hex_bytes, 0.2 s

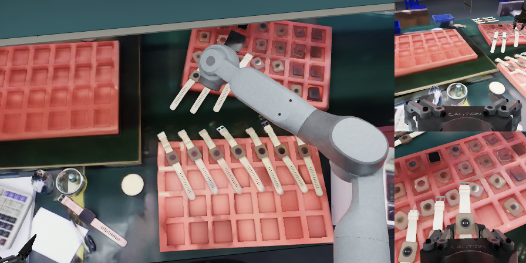R 125 945 558, 26 87 42, 85 0 -52, 36. L -420 814 69, 24 58 78, 96 -2 -28, 101. Camera 1042, 0 93 36, 100 0 0

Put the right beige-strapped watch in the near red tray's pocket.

7108055DF8A48176F2C1C800800800800800800000
